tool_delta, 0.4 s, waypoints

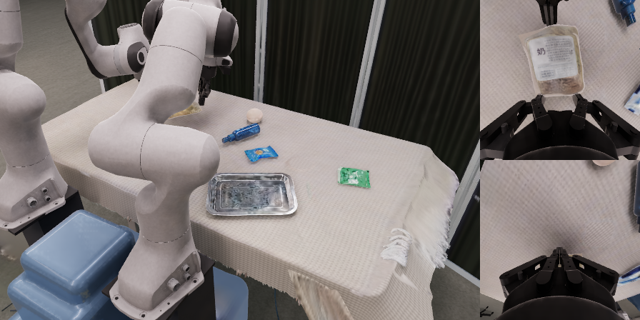R -148 670 1331, -19 98 -3, 28 2 -96, 1. L -294 686 1271, 20 98 5, 26 0 -97, 59. Camera 747, 0 58 81, 100 0 0

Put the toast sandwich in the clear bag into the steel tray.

R481510497498498503499 L504505484500499502499
